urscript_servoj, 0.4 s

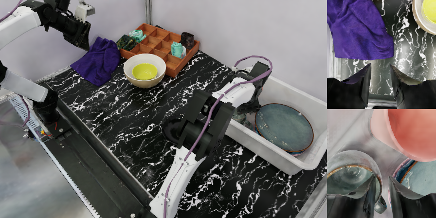R joints 8 130 109 -36 -8 -43, 547 -230 82, 52 21 -83, 72 -63 29, 20. L joints 23 61 59 -48 11 13, 257 387 201, 66 7 -75, 10 -99 0, 30. Camera -109 -472 823, 45 48 -76, 73 -68 0
servoj([0.1401, 2.2673, 1.9090, -0.6356, -0.1470, -0.7454]) # right
rq_move(194) # right
servoj([0.3980, 1.0675, 1.0274, -0.8334, 0.1880, 0.2219]) # left
rq_move(163) # left

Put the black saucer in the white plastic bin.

servoj([0.1684, 2.1869, 1.9568, -0.7314, -0.1291, -0.7256]) # right
rq_move(195) # right
rq_move(165) # left
